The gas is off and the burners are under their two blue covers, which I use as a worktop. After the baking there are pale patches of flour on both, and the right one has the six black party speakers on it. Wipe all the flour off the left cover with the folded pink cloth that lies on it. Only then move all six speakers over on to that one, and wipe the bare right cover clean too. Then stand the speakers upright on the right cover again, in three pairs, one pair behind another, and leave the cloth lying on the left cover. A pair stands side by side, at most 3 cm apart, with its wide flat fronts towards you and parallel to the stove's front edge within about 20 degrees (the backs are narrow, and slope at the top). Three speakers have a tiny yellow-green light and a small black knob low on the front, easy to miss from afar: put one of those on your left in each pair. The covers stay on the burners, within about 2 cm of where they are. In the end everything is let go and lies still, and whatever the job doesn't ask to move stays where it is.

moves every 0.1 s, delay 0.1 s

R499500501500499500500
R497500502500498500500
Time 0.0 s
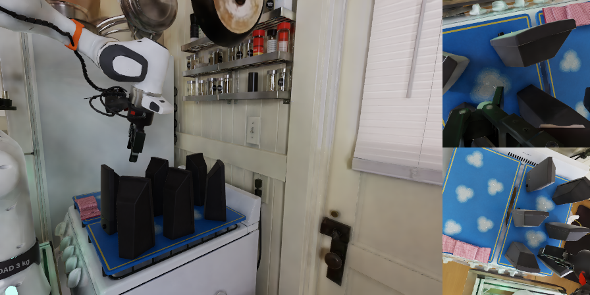C510 R431542429470594515459473587087e363455341

R487500507499489498500
R478500513499481496500
R462500522498467493500
R451500528497456491500
R443501532498448489500
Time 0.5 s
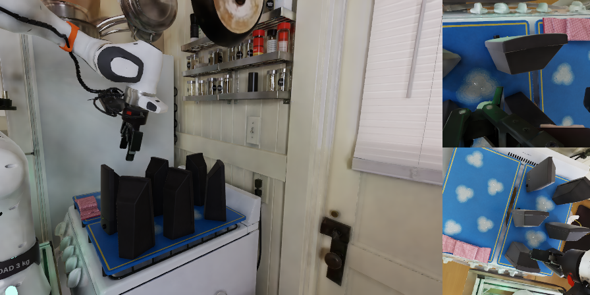C510 R421543435471595507436475573087e365455340

R441502535499443487500
R442516537501441487500
R444530539503441487500
R444549541505441488500
R444563541506441489500
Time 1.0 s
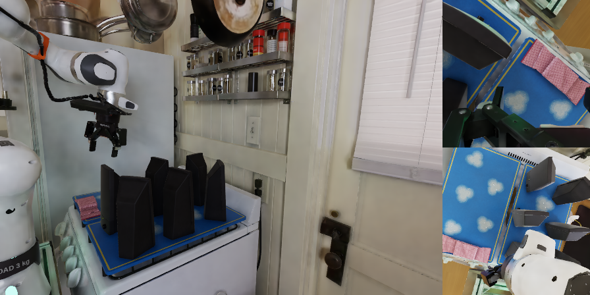C510 R394549449487599494401488510087e370453343

R446568539507443491500
R448568537507444492500
R460551531506455494500
R470535526505464496500
R485518519504477498500
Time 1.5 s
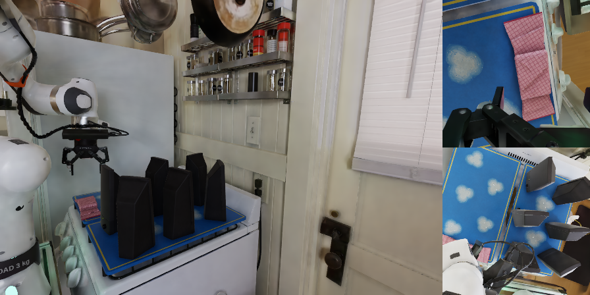C510 R374571461499600498414498448087e375450355

R495506513503486498500
R501499510502493498500
R502496508502496498500
R502496507502497498500
R502497506501497499500
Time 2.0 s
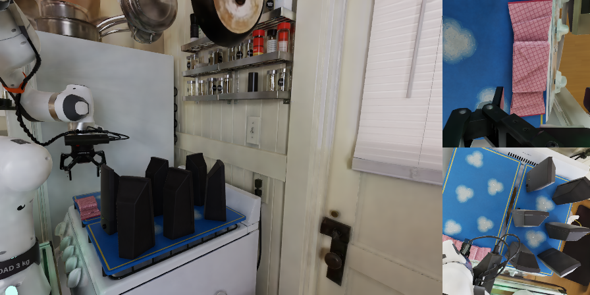C510 R372574462499600499420498440087e376449359

R503497506501498499500
R502498505
R502499504
R502500502
R502501501
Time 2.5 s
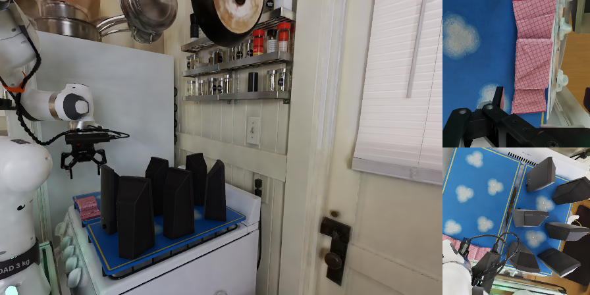C510 R372573464500600500421500439087e376449359

R502501501
hold
hold
hold
hold
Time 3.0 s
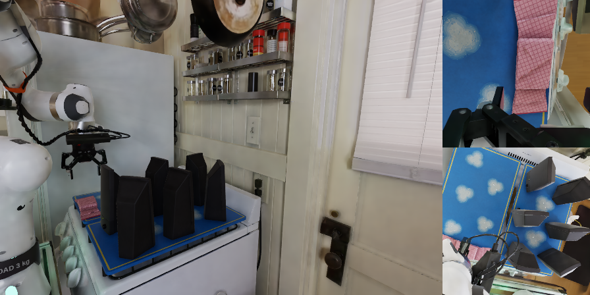C510 R372573464500600500421500439087e377449360

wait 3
R500501498
R500503497
R501513497
R501524496
R501541496
R501553495
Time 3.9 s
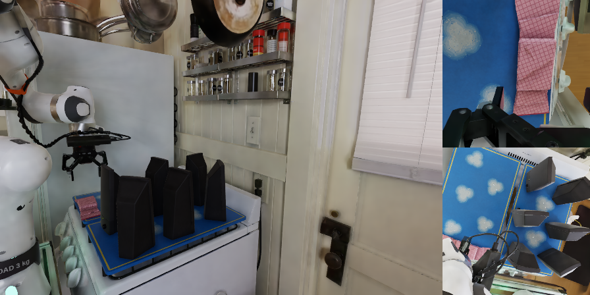C510 R373577464500600500421500438087e378449364

R500558495
R500559496
R499548497
R499537498
R499522498
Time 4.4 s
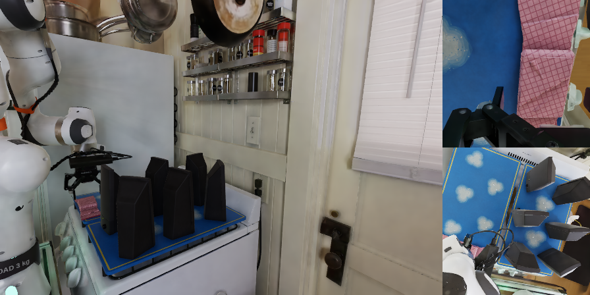C510 R373596464500600500422500437087e381450377

R499510498500503499500
R499503498501503499500
R499499499501503499500
hold
R501499498
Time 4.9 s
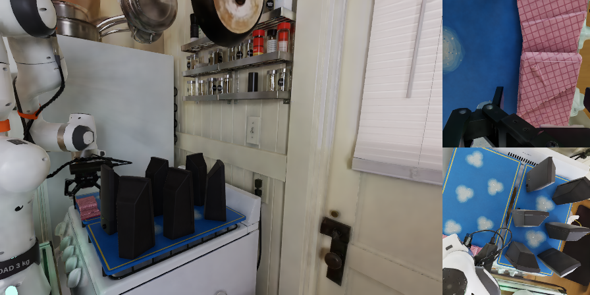C510 R372599464499600500422499438087e382451382

R501499498
R501499498
R501499498
R501499498
R501499497
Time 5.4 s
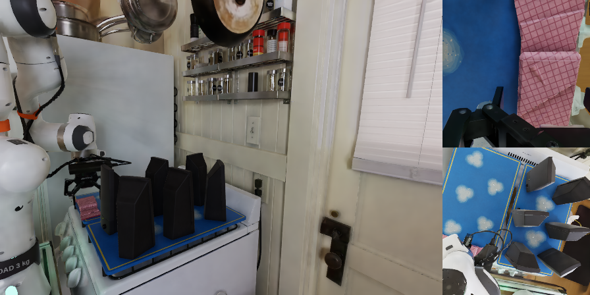C510 R372599464500600500420500439087e382451382

R501499497
R501499498
hold
hold
hold
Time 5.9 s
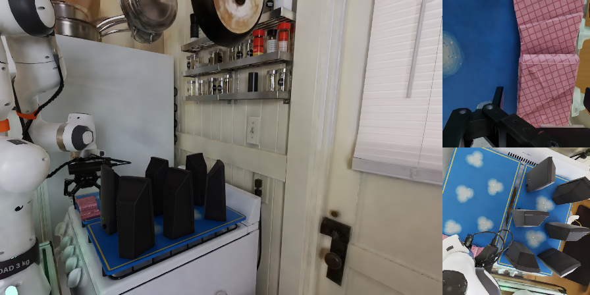C510 R373598463500600500421500439087e382451381

hold
hold
R500501500500500500460
R499501500500500500460
R499501500500500500460
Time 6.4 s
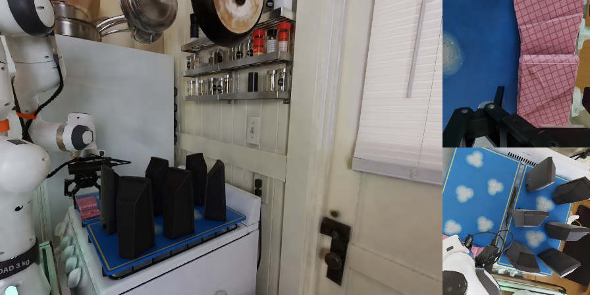C510 R373598463500600500421500439075e382451381

R500500500500500500460
R500505501500500500460
R501509501500500500460
R507512503500500500460
R512515506499500501460
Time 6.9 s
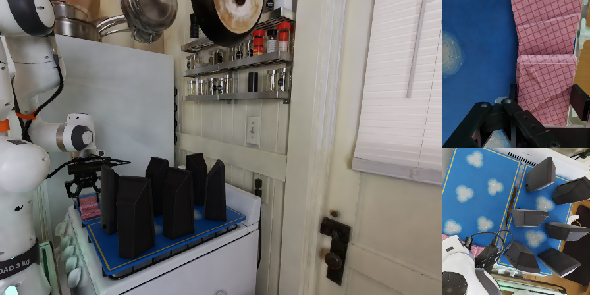C510 R373599463501600501421502439060e383451381

R526514512
R537512518499499501490
R548510524499497501490
R555510527498496502490
R556510532498496502490
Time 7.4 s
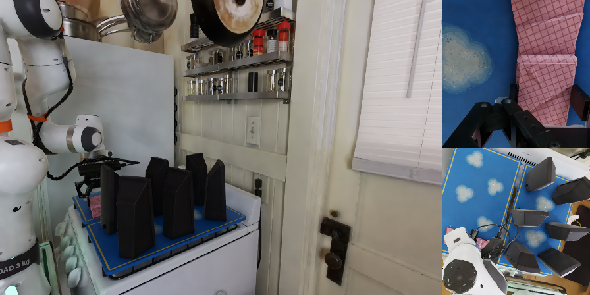C510 R385599468502600502421503439060e386452385

R554511535497496502490
R550511539497496502490
R546512542496497502490
R544512545496497502490
R543513547496497502490
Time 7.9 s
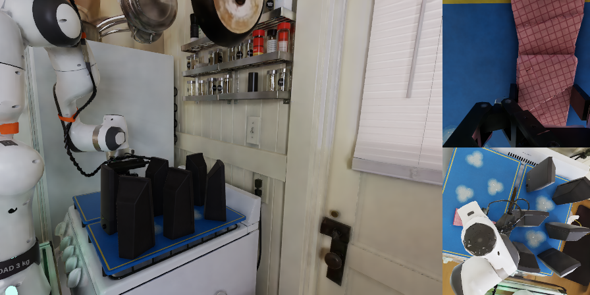C510 R403599481502600504422504438060e394455393

R545513547496498502490
R547514545495498502490
R549515543495498502490
R551515541495498502490
R551515541496498501490
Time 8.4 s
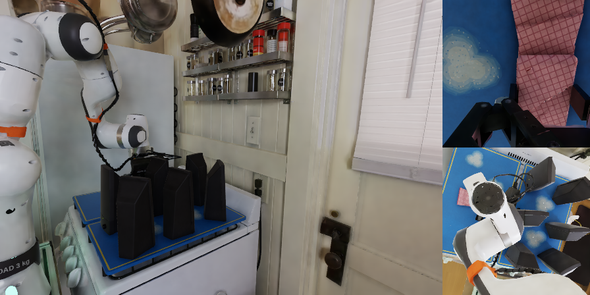C510 R419599497501600504422503438060e402461403

R549515542496498501490
R544515546496497501490
R539515550496497502490
R533515555496497502490
R529515559496498502490
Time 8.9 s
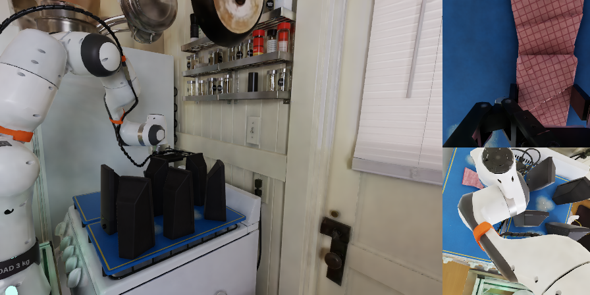C510 R434599512501600504422503438060e409470413

R524511562496498501490
R520508564496497501490
R509509561496497501490
R500510558496497501490
R486512541496497501490
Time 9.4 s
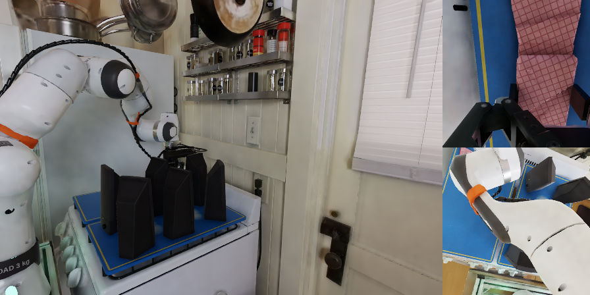C510 R441597533500600504422503438060e413482423

R475513526496497500490
R464513501495498500490
R457511482495499500490
R454509466495499500490
R453507454496499500490
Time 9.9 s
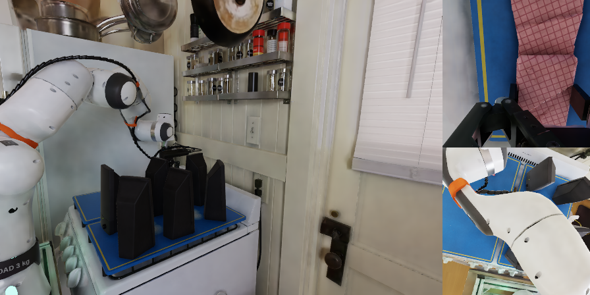C510 R430599538500600503423501437060e410485427

R452506446497499499490
R452505440
R452506438
R453506437
R452506439
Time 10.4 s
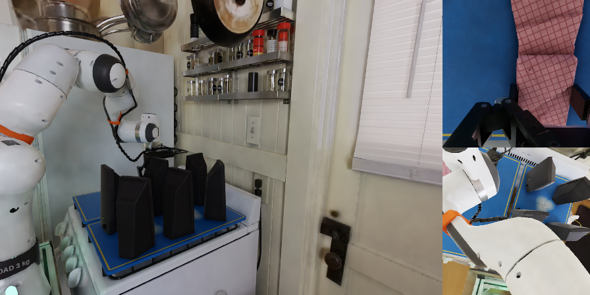C510 R413599523500600502423501436060e404474419

R451506442
R449505446
R448505449
R448505451
R449505452
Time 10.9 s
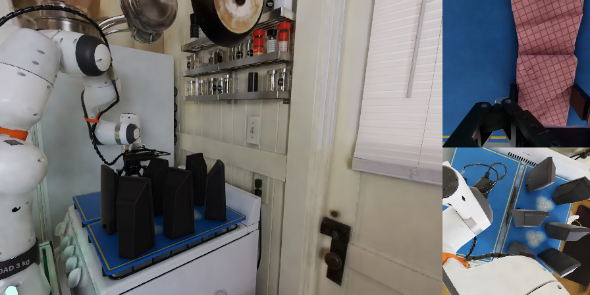C510 R395599508500600502423501436060e397465411

R450505451
R452505450
R456505447
R460505443
R469505438
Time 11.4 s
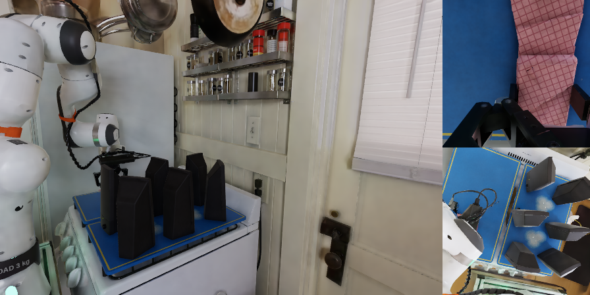C510 R378600494501600502424502435060e391459403

R476504433
R483503432
R487502432498502501490
R491499443
R493495454
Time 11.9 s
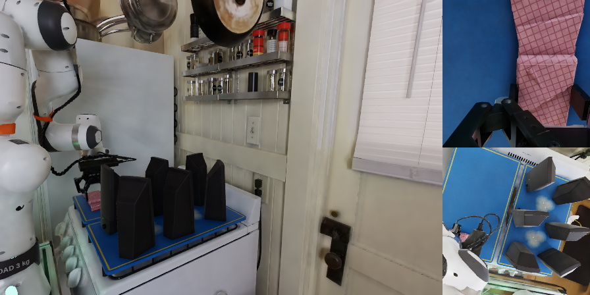C510 R371600475501600502423502436060e386454392

R495495469
R496496480
R497498487
R497500492498499502490
R496499495498499502490
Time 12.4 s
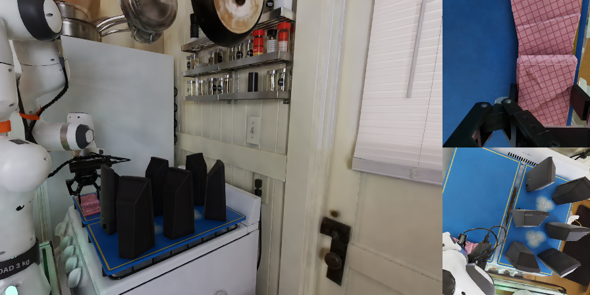C510 R371598468502600501422503437060e383452385

R496500496498499502490
R496500496498499502490
R497499497
R498499497
R500499498
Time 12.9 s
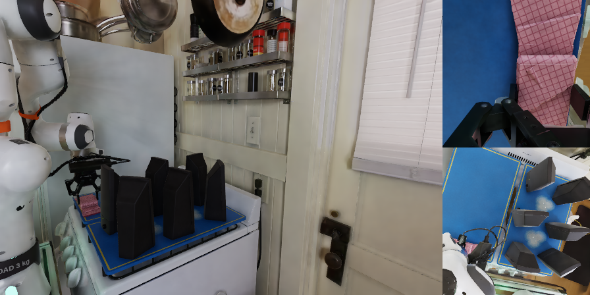C510 R369598468500600501423501436060e383452385

R501499499
R502499499
hold
hold
hold
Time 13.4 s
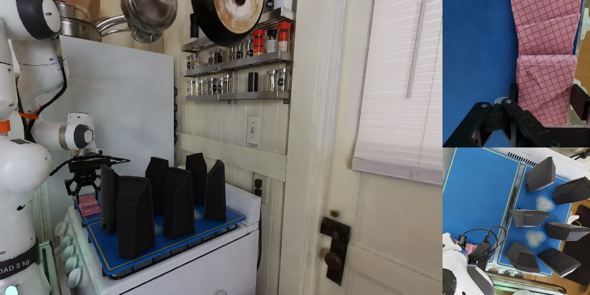C510 R370598467501600500423500436060e383452384

hold
hold
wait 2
R499499502501500500527
R499499501501500500527
R499500501500500500527
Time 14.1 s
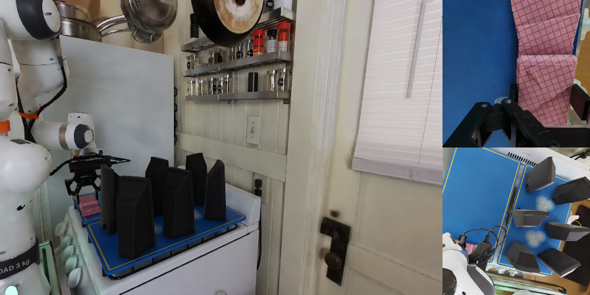C510 R370598467501600500423500436066e383451384

R499500501500500500521
R501497499500500500512
R502493498
R512473489
R522454481
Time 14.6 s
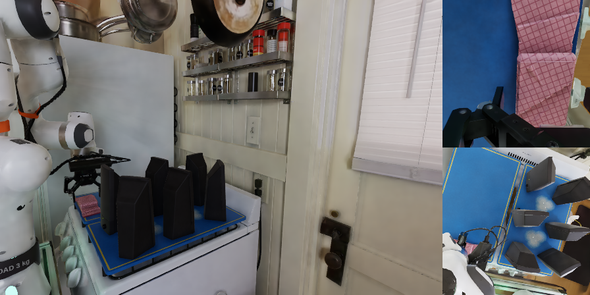C510 R370596467500600499423500436087e382451379

R540434467501498500500
R554422454502497499500
R564416442503497498500
R567416436503498498500
R568418433503498498500
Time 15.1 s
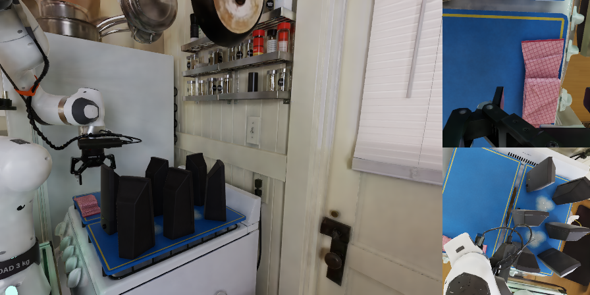C510 R387570455499600497425497434087e377451352

R569422434503498498500
R568437438503498497500
R567452443502498496500
R554475456501499496500
R542491467500499496500
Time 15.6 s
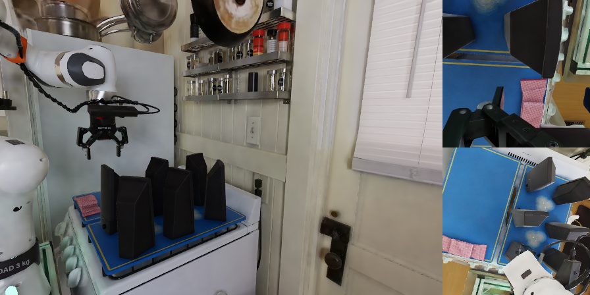C510 R409544434496600501427498432087e370461323

R528502480499500496500
R520506488498500496500
R516507493497500496500
R515506494497501495500
R515505495498501496500
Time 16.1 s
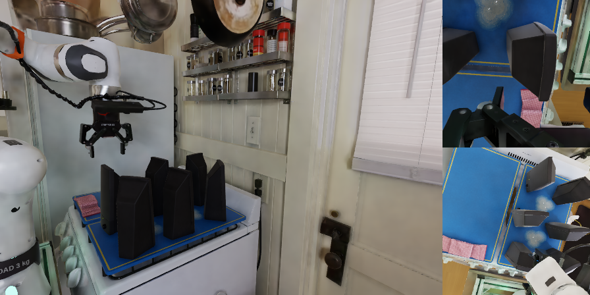C510 R412544430496600502428499431087e368464319

R515505495498501496500
R512504497498501497500
R509503499
R505502501
R502501503
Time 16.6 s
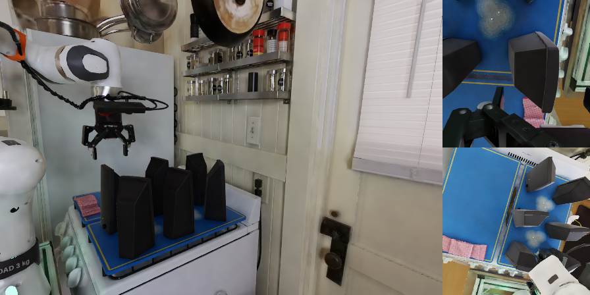C510 R416545428499600500427499432087e367464319

R501500504
R501499504
R501499504
R501498503
R501498502
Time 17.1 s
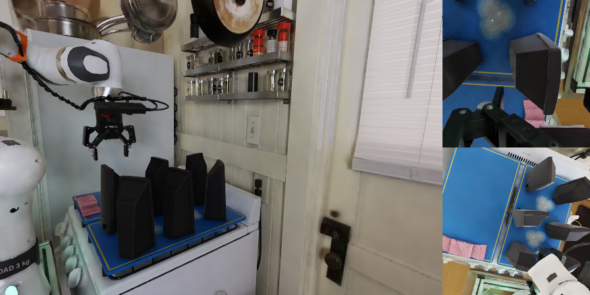C510 R416545429500600500427500432087e367464320

hold
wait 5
R499502499
R499503499500499500500
R500514499
R500524499
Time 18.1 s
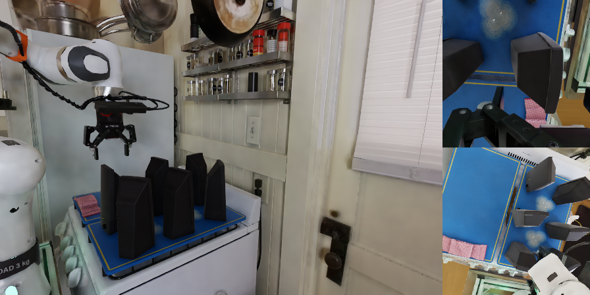C510 R416545429500600500427500431087e368463321

R500540498
R499552497
R499551496
R499545496
R499530496
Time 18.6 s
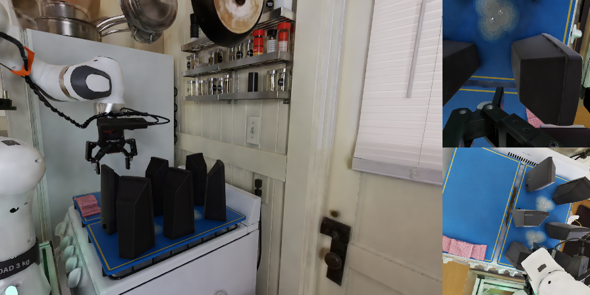C510 R416560430500600500428500431087e369461324

R500518497
R500509498
R500504498
R500503497
R500503497
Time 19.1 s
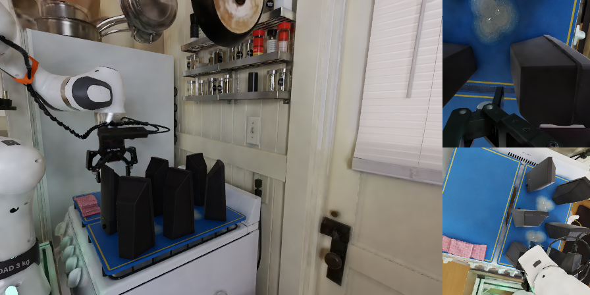C510 R416563430500600499428499431087e370460326

R500503497
R499503497
R499502498
R499501498
hold
hold
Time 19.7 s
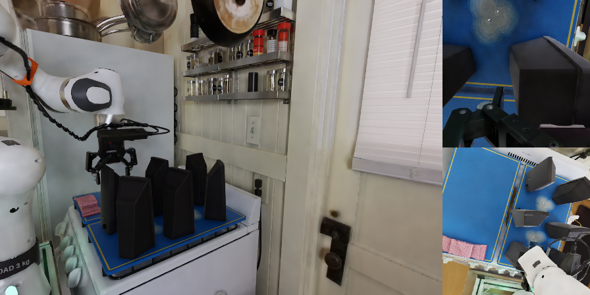C510 R416564429500600499428500431087e369460325

hold
hold
R499499500500500500460
R499500501500500500460
R499500501500500500460
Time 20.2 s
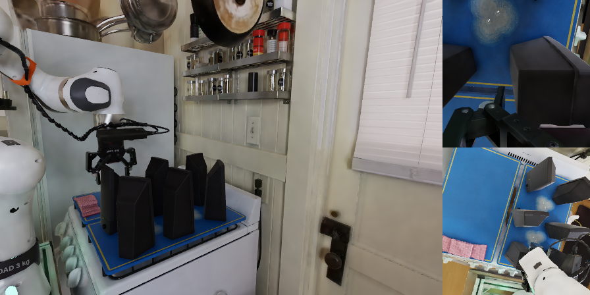C510 R416564429500600500428500431075e369460324

R499500500500500500460
R499500501500500500460
R499501500499500500460
R499501500499500500460
R499501500499500500460
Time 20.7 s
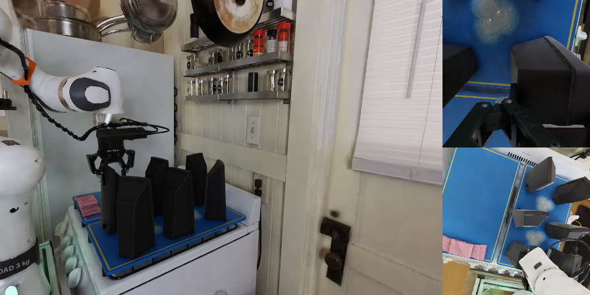C510 R416564429500600501428501431059e369461324

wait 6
R500493502
R501485504
R502477507
R503469509
R504470509
R504475507
R503481505
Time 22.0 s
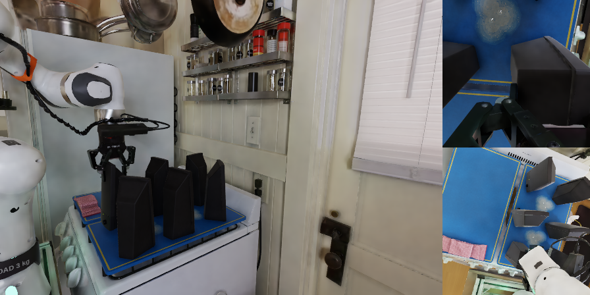C510 R417560430501600500428500431059e370460325

R502485503
R501486503
R501486503
R501487503
R501491502
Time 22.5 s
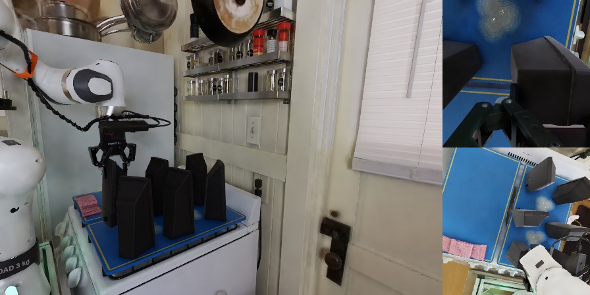C510 R417557431500600499428500431059e370460325

R500495500
hold
hold
hold
hold
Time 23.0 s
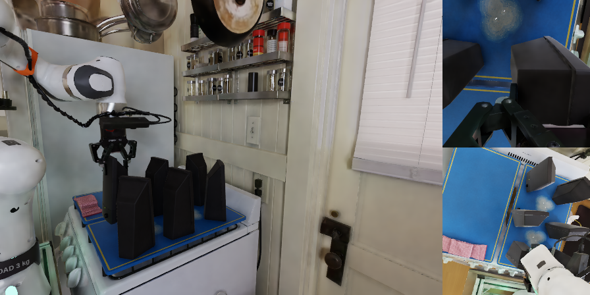C510 R417556431501600499428500431059e371459327

R500501501
R500502503
R499502516
R499502528
R494502552
R489503572501501501490
R482505588501502502490
R477508595500503503490
R474510598499503503490
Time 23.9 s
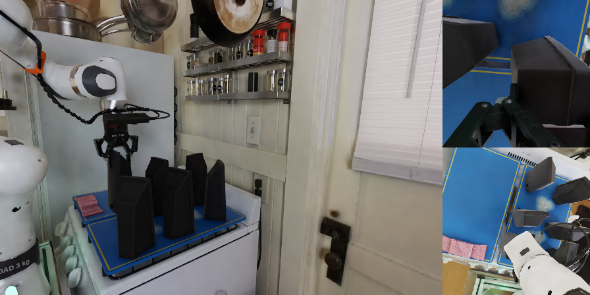C510 R413554450503600501427503432059e376454340

R471510598499503503490
R468510597500504504490
R465510596500504504490
R461510593500503504490
R459510590500503503490
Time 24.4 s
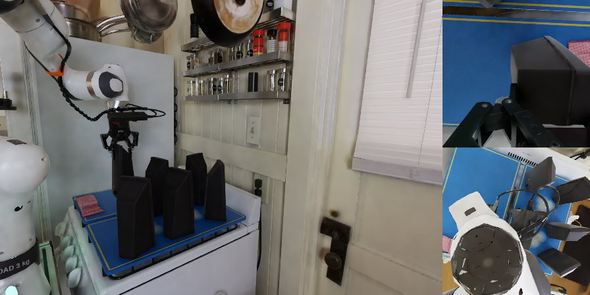C510 R400554481502600500425502434059e383449367

R463512577500503503490
R468514564
R481517544
R490519529
R498518516
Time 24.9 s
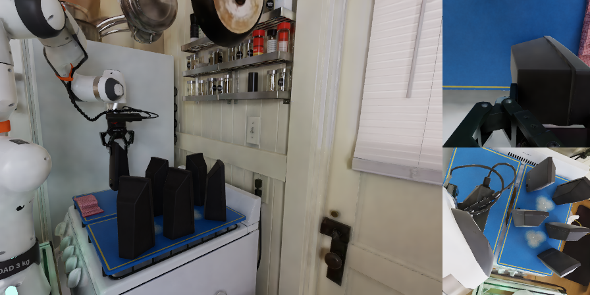C510 R388556502499600501423500436059e387452385

R501515509
R502514506
R502514505
R502516505
R502518505
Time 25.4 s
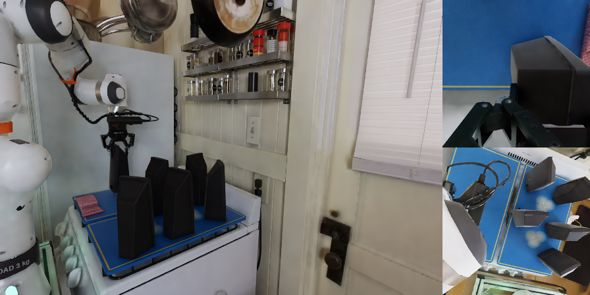C510 R388559502499600500423499436059e388453389

R502518506
R501516506
R501514506
R501512506
R501510506
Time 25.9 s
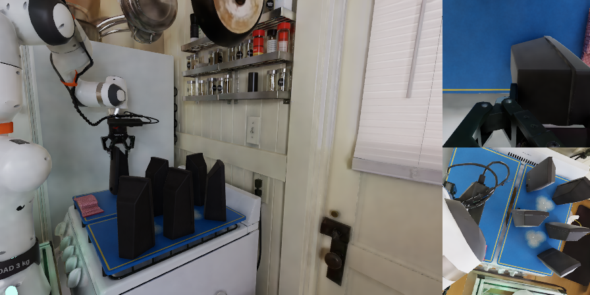C510 R388561502499600499423498436059e388453391

R501510506
R501510506
R501510505
R500508502
R500505500
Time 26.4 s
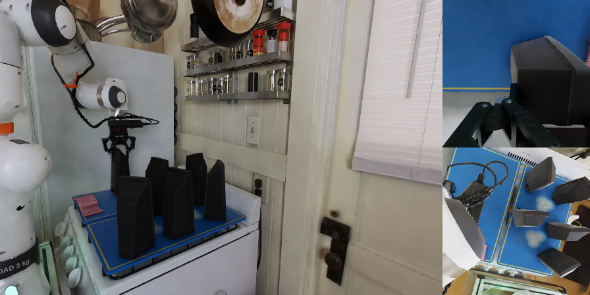C510 R388563504500600500423500436059e388454392

hold
hold
hold
hold
hold
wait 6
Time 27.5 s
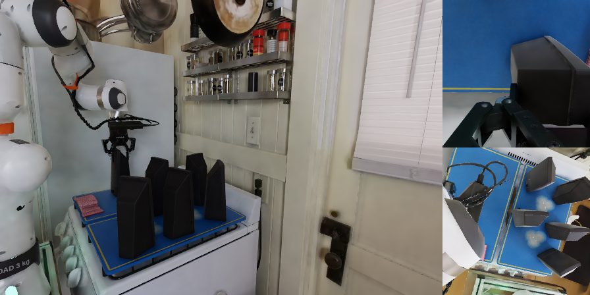C510 R388564504500600500423500436059e388454392

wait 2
R500499497500500500528
R500499495500500500528
R500499492499500500528
R500500490499500500521
R501498490499500500513
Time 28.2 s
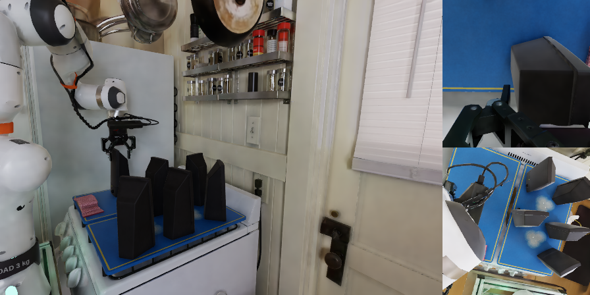C510 R388563503500600501423501436082e388453390

R503496490499500500505
R512477484499498500500
R522459477498497501500
R539451462498495501500
R551448450497493502500
